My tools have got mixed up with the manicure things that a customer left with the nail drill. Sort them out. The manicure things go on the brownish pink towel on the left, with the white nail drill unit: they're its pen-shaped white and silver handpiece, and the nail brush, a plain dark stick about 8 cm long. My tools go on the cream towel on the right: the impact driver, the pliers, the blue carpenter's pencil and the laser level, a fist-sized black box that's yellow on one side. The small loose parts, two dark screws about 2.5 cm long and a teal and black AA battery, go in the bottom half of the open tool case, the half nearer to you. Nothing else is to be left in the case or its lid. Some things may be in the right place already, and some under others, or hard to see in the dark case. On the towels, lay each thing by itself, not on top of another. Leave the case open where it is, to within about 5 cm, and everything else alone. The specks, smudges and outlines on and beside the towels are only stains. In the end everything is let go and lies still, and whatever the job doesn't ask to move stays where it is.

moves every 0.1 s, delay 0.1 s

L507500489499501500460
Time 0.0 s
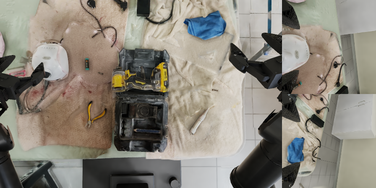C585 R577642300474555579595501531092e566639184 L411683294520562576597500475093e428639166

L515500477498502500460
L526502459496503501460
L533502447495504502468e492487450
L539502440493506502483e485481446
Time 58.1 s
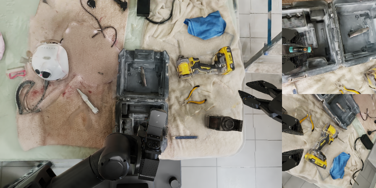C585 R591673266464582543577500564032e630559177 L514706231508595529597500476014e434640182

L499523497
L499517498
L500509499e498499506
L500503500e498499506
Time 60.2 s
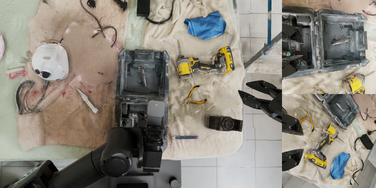C585 R591673266464582543577500564032e630559177 L513698249503590543600501492030e436640186

L495498571512486500500
L495506553508489501500
L498512535505493500500
L499510516502497500500
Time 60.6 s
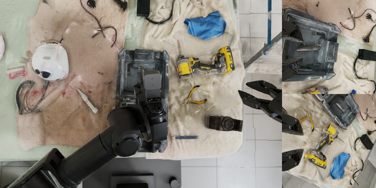C585 R591673266464582543577500564032e630559177 L511699274494583555599500510036e443638194

L499503505
L501499502
L501499502
L501499501
L501498501
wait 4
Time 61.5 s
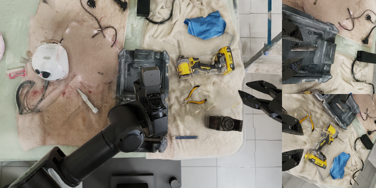C585 R591673266464582543577500564032e630559177 L510701277493583556599500512036e444638195

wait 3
L498506509
L496511518
L494521516
L496528510
L497528502e500497510
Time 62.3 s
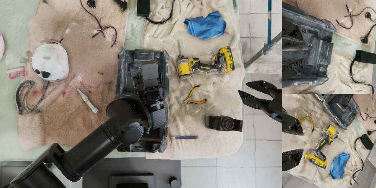C585 R591673266464582543577500564032e630559177 L510706282494582557599499512036e445637198

L498524499e499496510
L498517500
L498513498
L500506500500500500464
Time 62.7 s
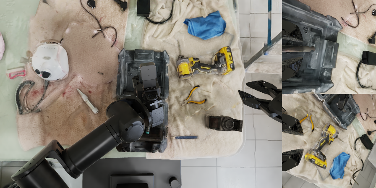C585 R591673266464582543577500564032e630559177 L509714283493583556599500512036e446636201

L499503500500500500464e496497508
L499501500500500500474e494497510
L497502501501501502486
L498490500500500501486
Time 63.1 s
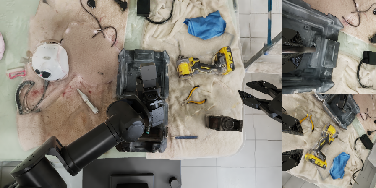C585 R591673266464582543577500564032e630559177 L510715283494583556599499512015e445635203

L498477499500500501486
L501466500
L500464501
L500478502e490496508
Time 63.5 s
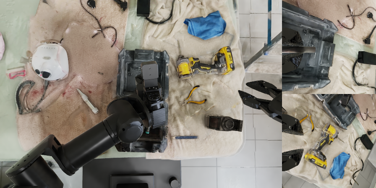C585 R591673266464582543577500564032e630559177 L509707282492583556599501512015e443635203

L501493502e494497507
hold
L499501499
L499502499
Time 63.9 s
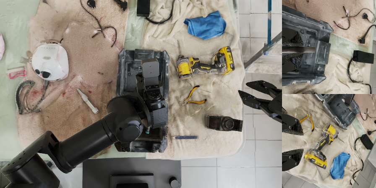C585 R591673266464582543577500564032e630559177 L510701283493582557599500512015e441634205

L499502499
hold
hold
hold
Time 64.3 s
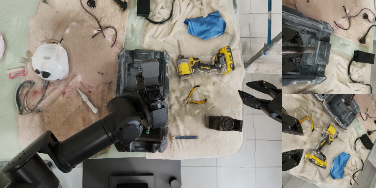C585 R591673266464582543577500564032e630559177 L510702283493582556599500512015e439634205

L490494500
L481487501
L462489504
L449494504
L436499504
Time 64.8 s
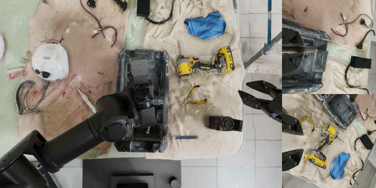C585 R591673266464582543577500564032e630559177 L499698284493582556599500512015e430633205

L434499504
L433502504
L434505504e458489480
L440511503e467490480
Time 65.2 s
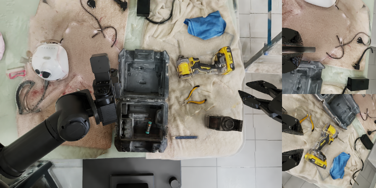C585 R591673266464582543577500564032e630559177 L473699286494582556599500511015e410629200

L445515503
L459522502
L468529501
L484530498
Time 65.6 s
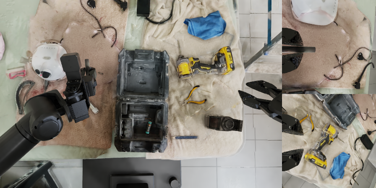C585 R591673266464582543577500564032e630559177 L454705288494582557599500512015e400626195

L493529497
L501522497
L502516497
L501508498
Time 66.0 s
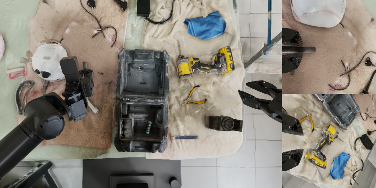C585 R591673266464582543577500564032e630559177 L450715288493582557599500512015e402627194

L501503498
L502501499
L502501499
L502501499
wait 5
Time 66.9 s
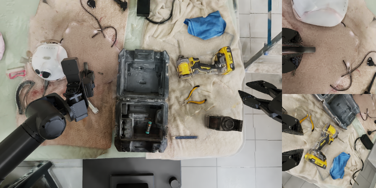C585 R591673266464582543577500564032e630559177 L451716287493582556599500512015e402627194

L500500500500500500520
L500500500500500500520
L500488500499498499517
L500477499498496499507
L501474502494485498500
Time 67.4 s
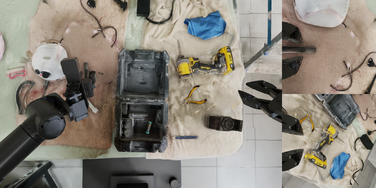C585 R591673266464582543577500564032e630559177 L451714286492583555599500514033e403628194

L504478502489475497500
L513481505488471493495
L513485505488469492495
L514489504488468491500
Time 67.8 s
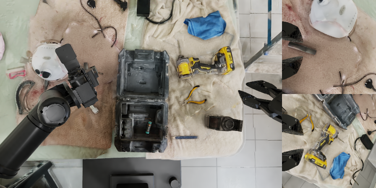C585 R591673266464582543577500564032e630559177 L452707285480592535588501548032e412631198

L516491503489469489500e541508513
L515494503491471489500
L514496502492473489500
L509496504494475491500
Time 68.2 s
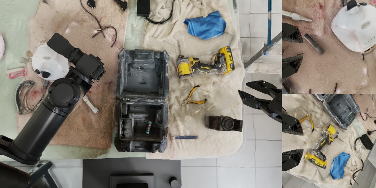C585 R591673266464582543577500564032e630559177 L460705285486598511557499582029e423632205

L511497503495474490500
L515499500496478490500
L513498502498483492500
L508499501499491495500e500497505
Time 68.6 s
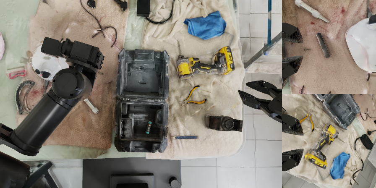C585 R591673266464582543577500564032e630559177 L464704285497600501527499596029e424629211

L503500499e495496505
L497498502
L499497502
L499498502
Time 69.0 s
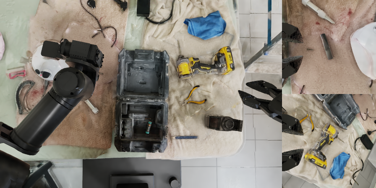C585 R591673266464582543577500564032e630559177 L465704285500600500522500598029e424629212

L500498502
L500498501
hold
hold
hold
